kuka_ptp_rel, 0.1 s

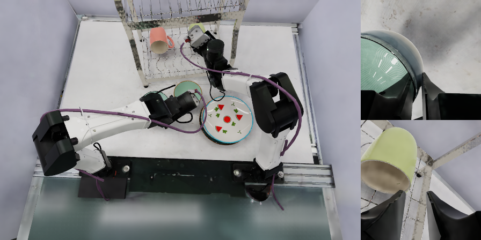R joints 28 118 69 37 15 -37, 536 -96 140, 96 21 -20, 30 -72 63, 30. L joints -60 92 66 -49 -21 -3, 204 76 108, 44 -2 -90, -73 -60 -34, 13. Camera -38 -2 827, 30 1 -95, 4 -100 0

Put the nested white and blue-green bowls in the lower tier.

R: GRIP(31.1)
L: PTP_REL {A1 0.05, A2 -0.04, A3 -0.14, A4 0.02, A5 0.15, A6 0.11}
L: GRIP(0.0)
